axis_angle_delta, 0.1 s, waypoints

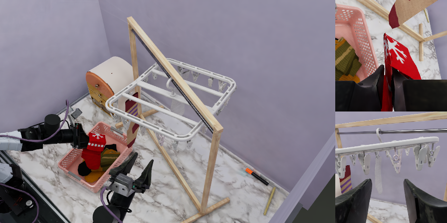R 277 -209 491, 84 24 48, 29 -96 -1, 49. L 317 131 207, 83 -45 -32, -14 -73 67, 12. Camera -86 -638 1371, 48 43 -76, 67 -74 0

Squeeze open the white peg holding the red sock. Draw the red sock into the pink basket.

right position: 0.6 0.9 -1.8; rotation: -0.40 0.77 0.50 4.0; gripper: 5.0
left position: 1.5 2.0 -5.2; rotation: -0.36 0.91 0.22 11.7; gripper: 0.0
